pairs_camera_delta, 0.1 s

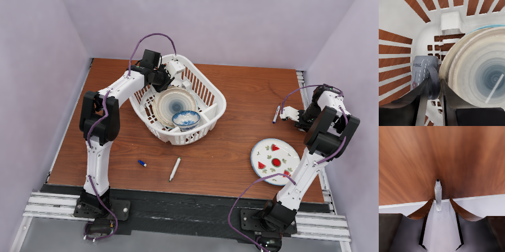R 542 16 1025, 2 49 87, 25 -84 48, 27. L -113 -188 1036, 44 -8 90, 53 83 -18, 21. Camera 906, 1 -49 -87

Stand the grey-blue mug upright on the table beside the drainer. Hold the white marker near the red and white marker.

R: position x=-4 y=+6 z=+2 rotation rx=-0.9 ry=-0.1 rz=+0.5 grip=-7 | L: position x=-14 y=-16 z=+3 rotation rx=+4.8 ry=+3.9 rz=-2.1 grip=-4
